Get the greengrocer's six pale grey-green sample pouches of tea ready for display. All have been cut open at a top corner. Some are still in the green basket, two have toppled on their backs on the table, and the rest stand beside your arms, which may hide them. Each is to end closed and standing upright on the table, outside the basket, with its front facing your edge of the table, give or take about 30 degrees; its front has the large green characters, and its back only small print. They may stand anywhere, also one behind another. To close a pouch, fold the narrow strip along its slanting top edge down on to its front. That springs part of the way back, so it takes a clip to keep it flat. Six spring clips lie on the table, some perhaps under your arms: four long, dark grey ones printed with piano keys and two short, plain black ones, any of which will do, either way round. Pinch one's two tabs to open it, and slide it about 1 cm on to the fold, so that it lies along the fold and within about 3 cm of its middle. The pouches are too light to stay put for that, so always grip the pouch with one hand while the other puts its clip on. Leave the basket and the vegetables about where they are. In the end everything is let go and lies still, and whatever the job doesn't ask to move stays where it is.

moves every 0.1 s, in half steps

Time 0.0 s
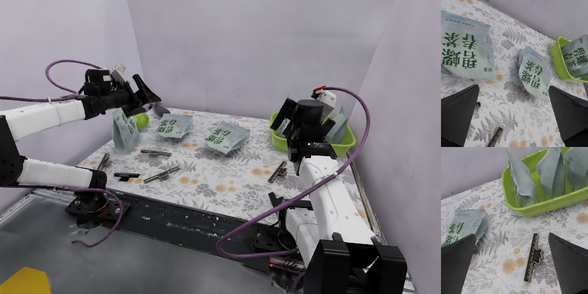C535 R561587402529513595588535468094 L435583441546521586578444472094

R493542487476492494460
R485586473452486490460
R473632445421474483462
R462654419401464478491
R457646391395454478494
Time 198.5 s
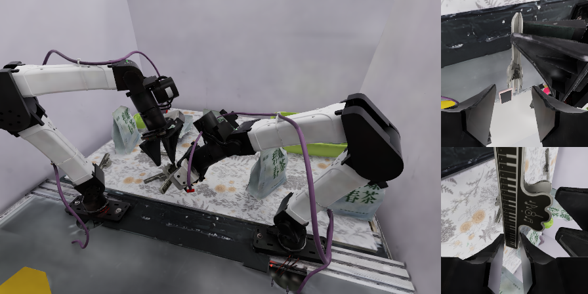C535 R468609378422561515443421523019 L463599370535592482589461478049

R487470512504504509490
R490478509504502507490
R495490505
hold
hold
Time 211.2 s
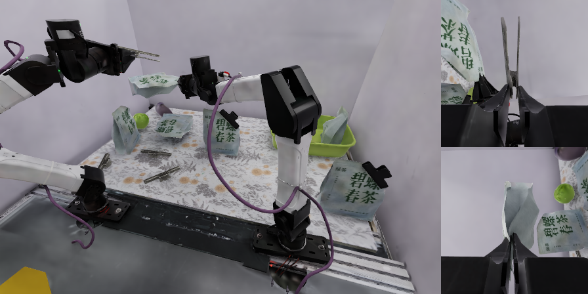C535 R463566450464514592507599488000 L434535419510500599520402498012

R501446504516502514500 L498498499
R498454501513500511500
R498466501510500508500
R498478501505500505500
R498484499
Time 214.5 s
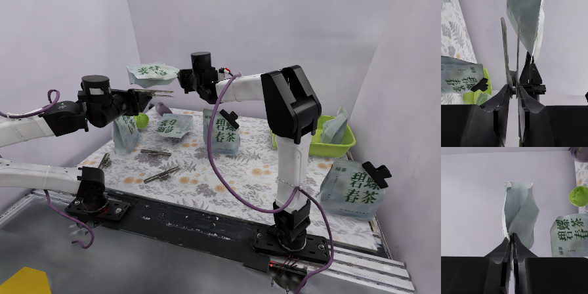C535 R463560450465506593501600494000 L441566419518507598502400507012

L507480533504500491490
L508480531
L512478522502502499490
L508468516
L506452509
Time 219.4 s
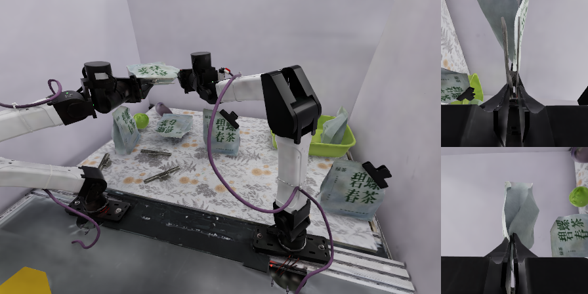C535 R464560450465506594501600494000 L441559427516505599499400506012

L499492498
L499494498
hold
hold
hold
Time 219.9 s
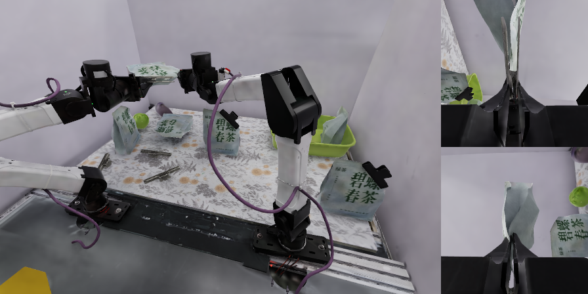C535 R464560450465506594501600494000 L441558426516505599498400505012

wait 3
R495500497500498500500 L498500501500498500490
R490500494500496500500 L494500502
R485500490500494500500 L491500504500496500490
R482498488500492500500 L489500505500494500490
R478498485500492500500 L487500507500492500490
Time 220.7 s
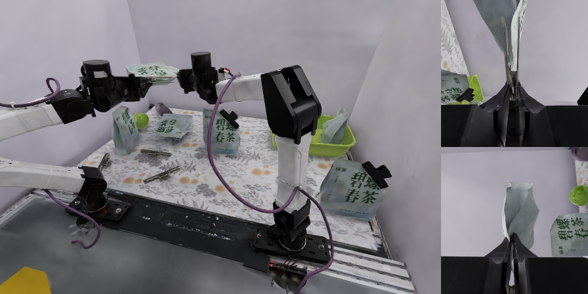C535 R463560450464506593501600494000 L440558427515505599499400506012

R475498482500492500500 L487500505500492500490
R477498483501492502500 L487500507500492500490
R480498487501494502500 L487500507500494500490
R487498491 L489500505
R492498494 L493500504
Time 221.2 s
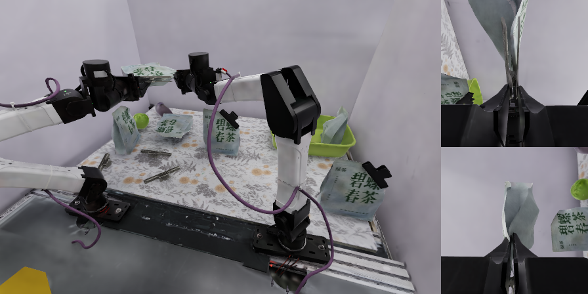C535 R460560448461506592501600494000 L439558428512505599499400506012

R493500496
R493500496
R493498496
R493498496
R495500497
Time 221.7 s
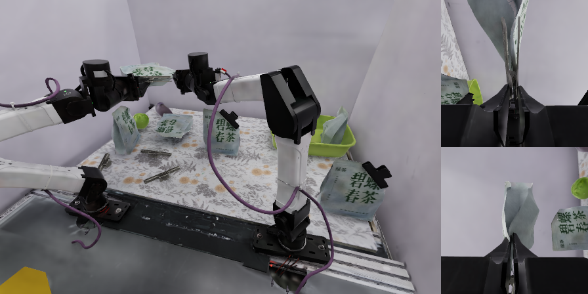C535 R460560448461506592501600494000 L438558428512505599499400506012

hold
hold
hold
hold
hold
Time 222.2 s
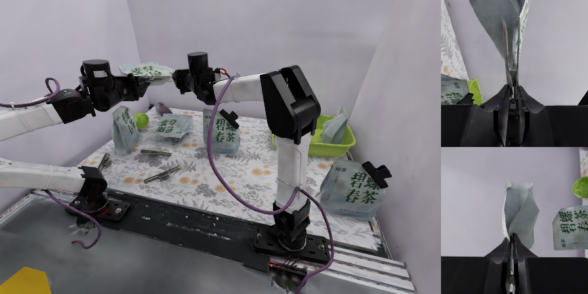C535 R459559447460505592501600494000 L438558428512505599499400506012

hold
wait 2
L500500500500500500507
L498500501
L500500500500500500514
hold
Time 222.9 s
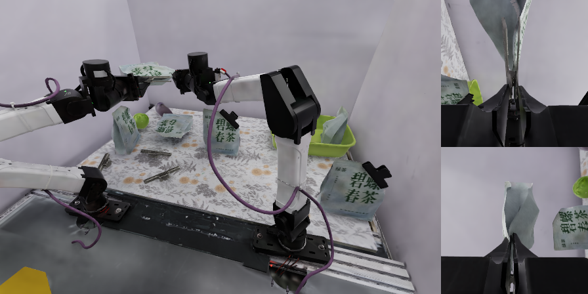C535 R459559447460505592501600494000 L438558428511505599499400506019

hold
L499500498500500500491
L501500498500500500492
L502500499500500500494
hold
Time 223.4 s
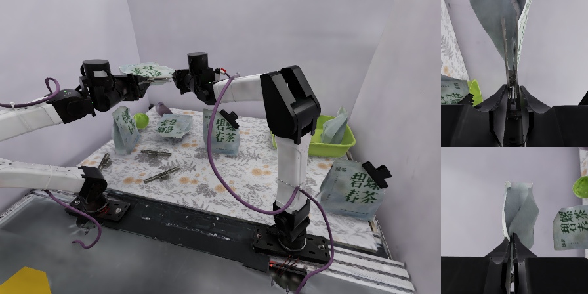C535 R459559447460505592501600494000 L438558428511505599499400506017

L500500500
L500500500500500500506
L500500500500500500506
L498502501500498500530
L496502501500498500526
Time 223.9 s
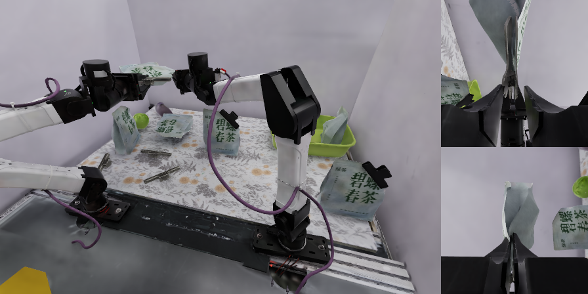C535 R459559447460506592501600494000 L438558428511505599499400506029

L493504496499496502519
L489504490499494502500
L482508480497490503500
L476508471497488503500
L487500452500496500500
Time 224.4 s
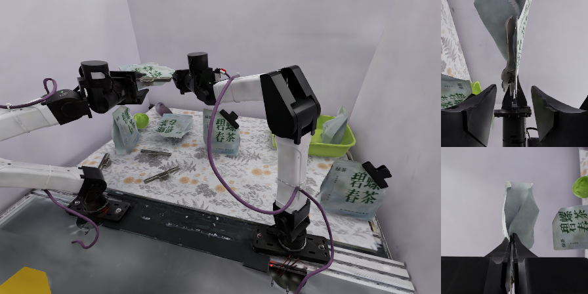C535 R459559447460506592501600494000 L437558425508506599500400506047

L500492436501506498500
L501494450501506498500
L494500477
L485506500498492501500
L489510505496492501500
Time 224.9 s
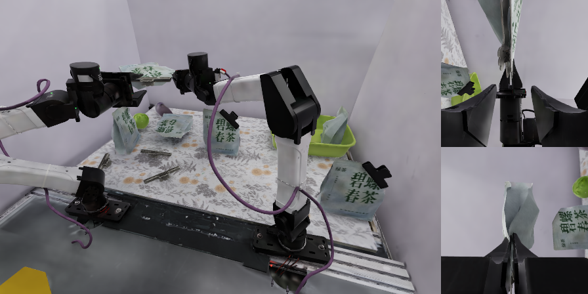C535 R459559447460506592501600494000 L438556417513504599499400504047

L493508504
L497508503
L499506502
L501506502
L502504501
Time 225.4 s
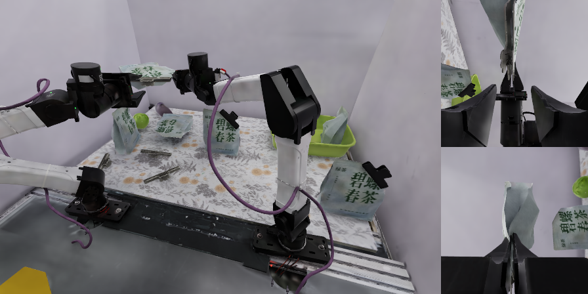C535 R459559447460506592501600494000 L437557417511505599498400506047

hold
hold
hold
hold
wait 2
L489512490497494505500
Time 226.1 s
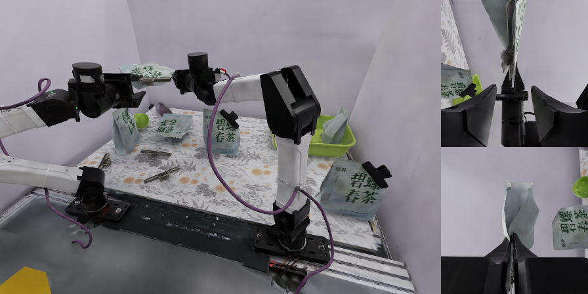C535 R459559447460506592501600494000 L437557417511506599499400506047

L476526481494488510500
L466500480494486518500
L461470483494486526500
L448430516497482528500
L445418543496480530500
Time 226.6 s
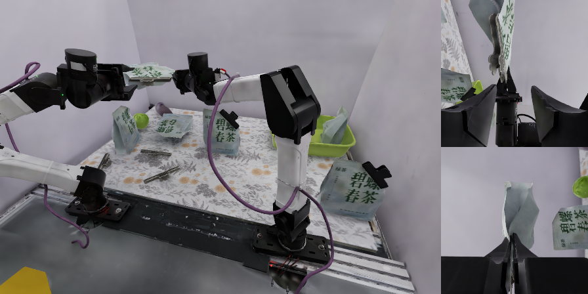C535 R459559447460506592501600494000 L433551415505508600503400508047

R487544481483482482500 L429424560497476534500
R474588463464466466500 L425426561496478538500
R473626429441446449500 L426424550498484540500
R479640398425434441500 L422418543499486542500
R501616380423432444500 L415412533501484543500
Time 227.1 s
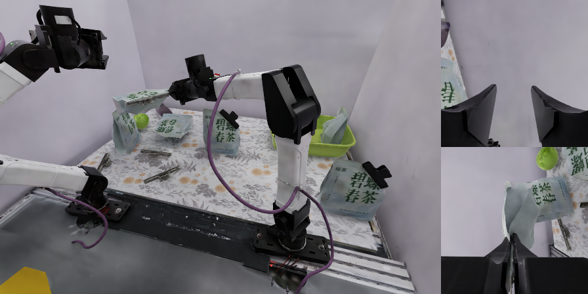C535 R455574438445535576524594474000 L409530427472505596516402510047

R521598366426436445500 L409408524501482545500
R538588360432440447500 L416416512501484543500
R548584353439442448500 L426426503502484539500
R560584352443442447500 L450446499500490531500
R571580353446442446500 L466460497500494525500
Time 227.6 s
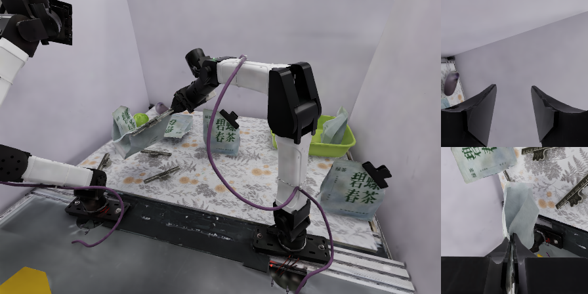C535 R459585417441570540558572461000 L389514428452496587531406513047

R582574356452440444500 L483474498500498516500
R591576358456438443500 L492482500501500510500
R604580361458430441500 L502488501500504508500
R615578362459424438500 L507492502500506506500
R629566371464414435500 L509496504500508506500
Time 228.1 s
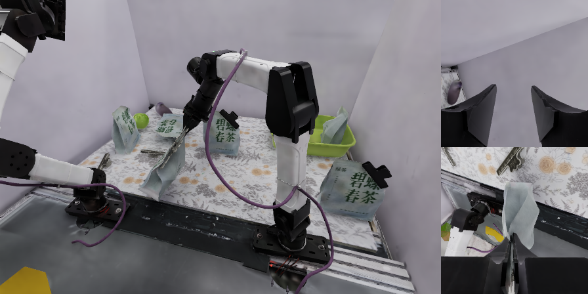C535 R471594400454588513585548476000 L386511427448494585533407514047

R642554378468404434500 L509498504500508506500
R649540399477392436500 L509498504500508506500
R656530418483382436500 L511498503500506506500
R650522448493376440500 L509498502501506504500
R642514475499374442500 L506498500
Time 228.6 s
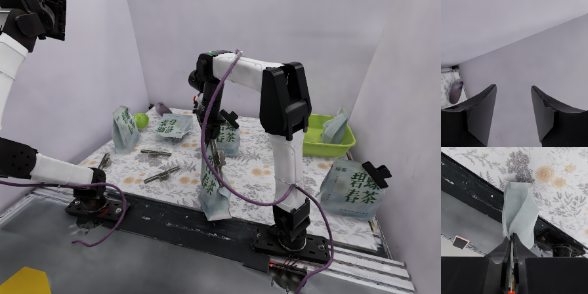C535 R492601390485599495592516535001 L387511428450494587536408514047

R636504497504372443500 L504496501
R629496512506372443500 L504498501
R629482503503374441500
R632468492501376442500
R630460466495392448500
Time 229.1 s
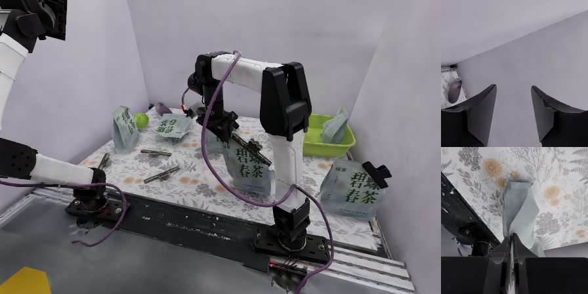C535 R506602396506600507550491586001 L387511428451493587536408513047

R625452449491408457500
R607470441476444473500
R593500438462474483500
R580520444455494485500
R573530448453504486500
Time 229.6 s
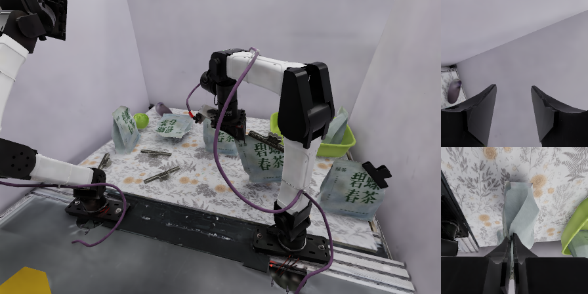C535 R518599394507599508527490596001 L387511428451493587536408512047

R559518449459504486500
R549512450464502482500
R543508451466500482500
R541506452468498481500
R543506451468498480500
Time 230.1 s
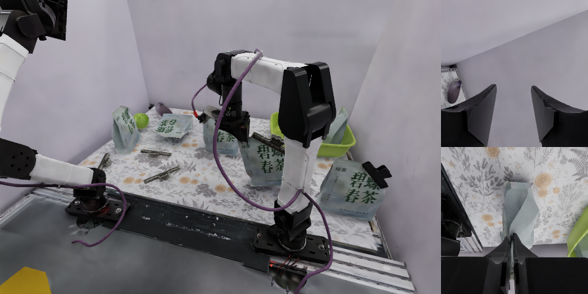C535 R519600394505600504529494596001 L387511428452493587536408512047

R541506452470498479500
R541506450470498479500
R541506450470498479500
R541504452472498480500
R536500455475498482500
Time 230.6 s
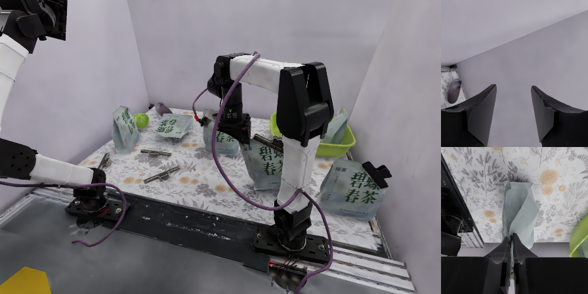C535 R521602393508600499528498596001 L387511428451493587536408512047

R531494461480500487500
R522490467485500490500
R518490475489500490500
R514492482492500494500
R508494490
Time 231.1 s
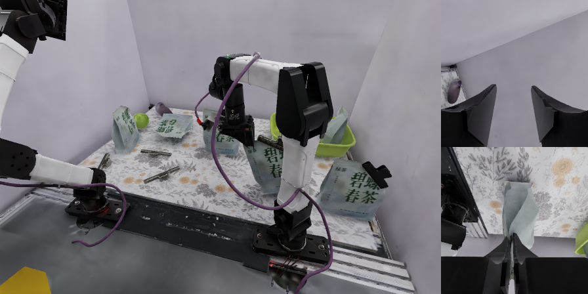C535 R524602388513599492527505596001 L387511428451493587536408512047

R505496495
R505496497
R503496497
R503496497
R503496497
R503496495
R503496495
R503498495
R503496495
R503498495
R503498495
R503498495
R501500498503498510500
R500502500504494522500
R508504498505494528500
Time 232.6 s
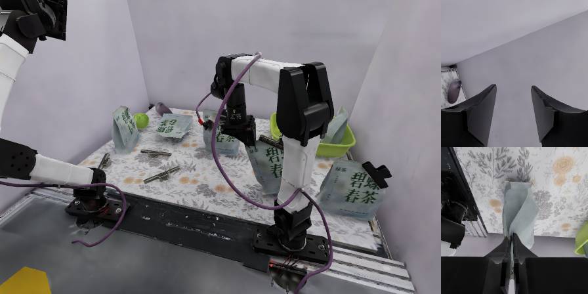C535 R526601388512599491527506596001 L387511428451493587536408512047

R511504495509492535500
R514506496515492540500
R511508503518490545500
R511512512523492548500
R508514521527492549500
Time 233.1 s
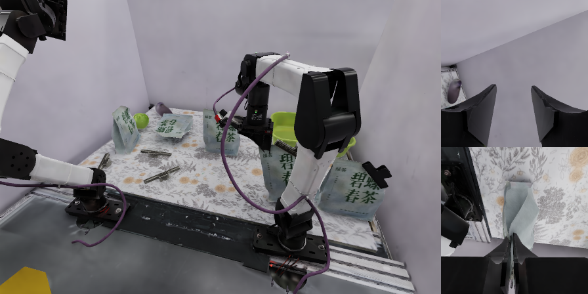C535 R536601381497599489527512596001 L387511428451493587536408512047

R505516528529492546500
R503516534530492544500
R500516539529492540500
R500518541530494536500
R497516542528496530500
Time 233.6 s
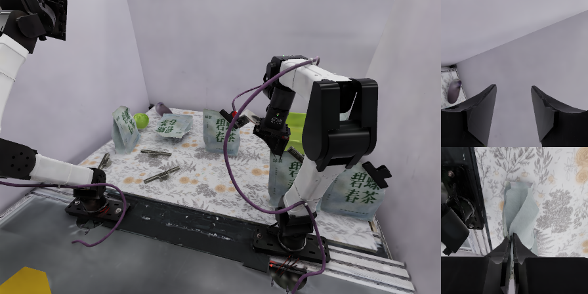C535 R542602378480598492527514595001 L387511428451493587536408512047

R495514545529498525500
R491516546525498518500
R487516547524498512500
R484516550523498510500
R484516550521498509500
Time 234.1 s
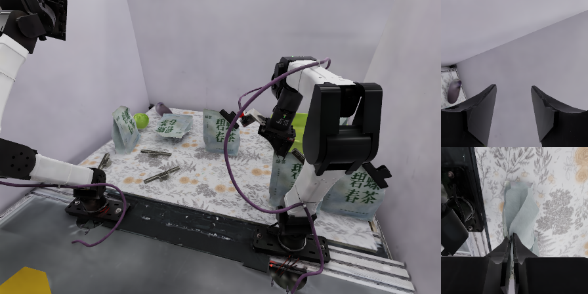C535 R544602377476597494527513595001 L387511428451493587536408512047

R484516550521498509500
R484516550521498509500
R484516550521498509500
R484516548521498509500
R484514548519498509500
R484514550519498509500
R484514550519498509500
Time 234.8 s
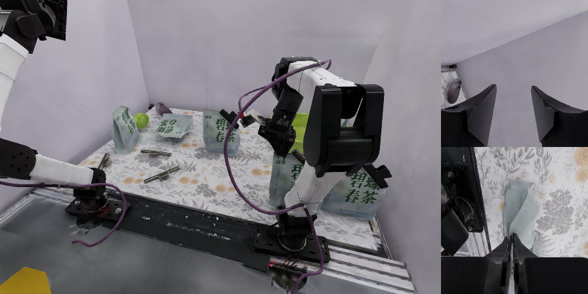C535 R544603376476597494527512595000 L387511428451493587536408512047

R484514550519498509500
R484512548520500505500
R485508543519502503500
R482504540521502501500
R482500540522502498500
R481498536522502498500
R482494534524502498500
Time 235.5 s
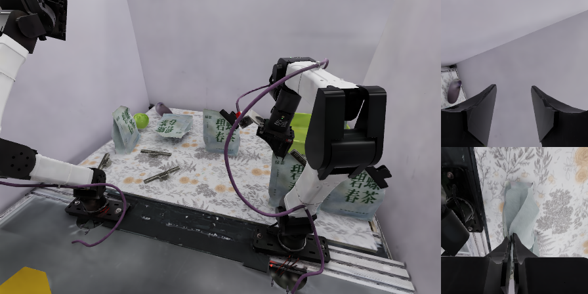C535 R543603376478597496527510596000 L387511428451493587536408512047

R482490534524502498500
R482488534524502498500
R485486537524502498500
R487488538525502500500
R490488540525502500500
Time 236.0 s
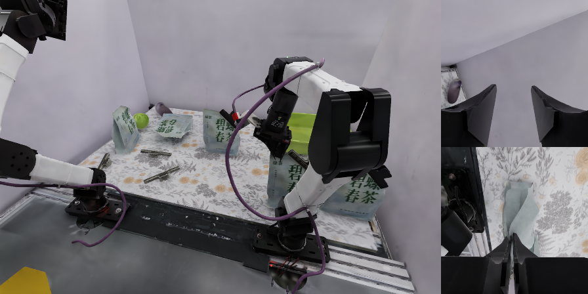C535 R541602375480598497526509596001 L387511428451493587536408512047

R492488539525502500500
R492490541523502500500
R492490541523502500500
R492492541523502502500
R492492541523502502500
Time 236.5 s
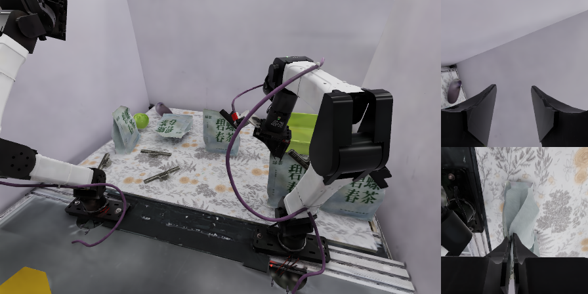C535 R541602375480598498526508596001 L387511428451493587536408512047

R492492541521502503500
R493494537517500502500
R496496530513500501500
R497496521509500502500
R498496515506500500500
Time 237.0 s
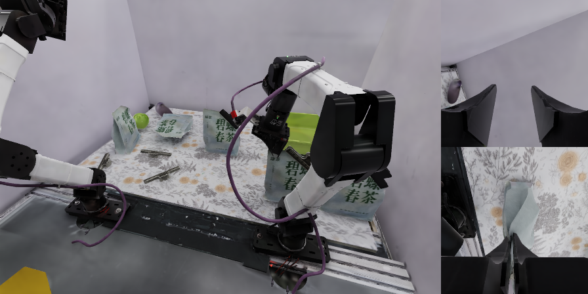C535 R540601379480598506527500596001 L387511428451493587536408512047

R498496509
R499496504
hold
hold
hold
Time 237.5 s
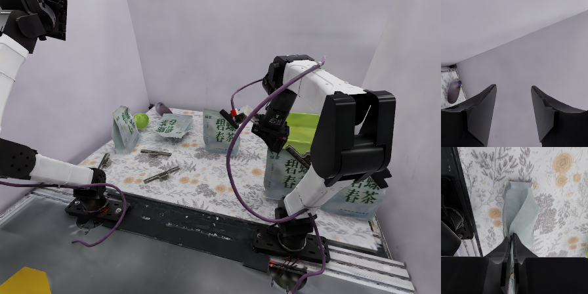C535 R540601380479598508527498596001 L387511428451493587536408512047

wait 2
R501504498499498502500
R501506498500496506500
R506508500498494507500
R506512500496494509500
R509516502495496512500
R509518502493496512500
R506520500493496512500
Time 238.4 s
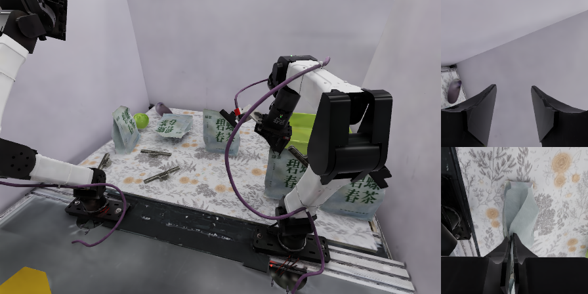C535 R542601381477597507526499596001 L387511428451493587536408512047

R506520498492498510500
R503520497492498508500
R503520497492500508500
R499518498491500506500
R497516497491500504500
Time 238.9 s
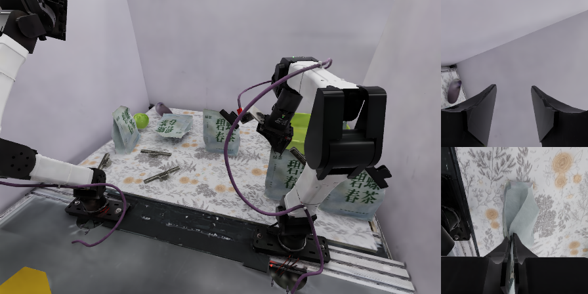C535 R543603382475597505527502596001 L387511428451493587536408512047

R497514495493498504500
R497512495495498503500
R498510494495500505500
R498508492495500505500
R496510493495498505500
R497508495
R496508493
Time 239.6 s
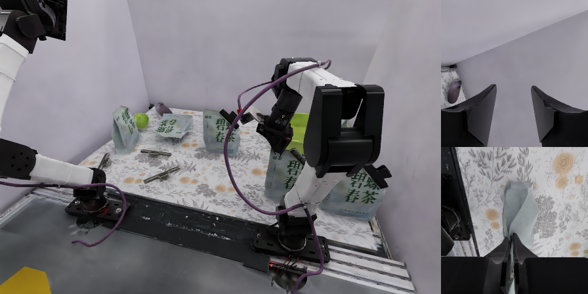C535 R543603383474597504526503596001 L387511428451493587536408512047

R496508493
R496508493
R496508493
R496508493
R496508493
R496506493496500501514
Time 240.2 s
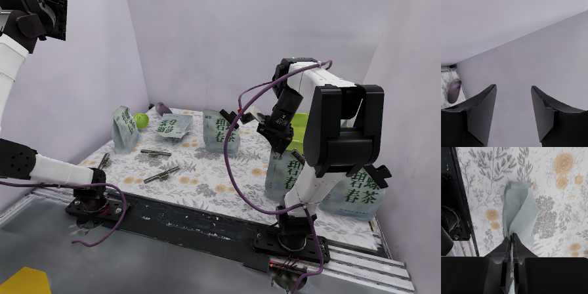C535 R543603383474596504526503596001 L387511428451493587536408512047

R496506493496500501508
R497506495496500501519
R498496501500500500510
R501492502502500499532
R500492500502500499523
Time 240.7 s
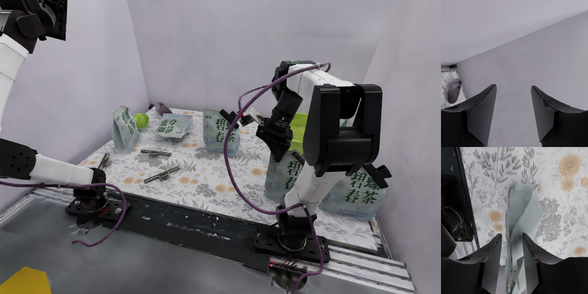C535 R542605381472596501526507596026 L387511428451493587536408512047

R504484499504500499516
R505478497
R510462497510498499500
R513448495513498501500
R518434497518500499500
